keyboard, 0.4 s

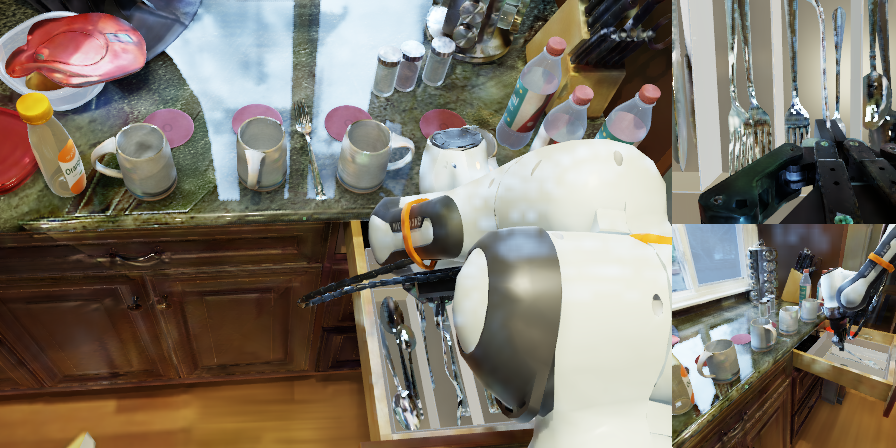R 255 944 452, 13 96 -25, -99 11 -9, 4. Camera 1091, 8 84 54, 100 -9 0

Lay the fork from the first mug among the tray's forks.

> d1 f14 w4 x4
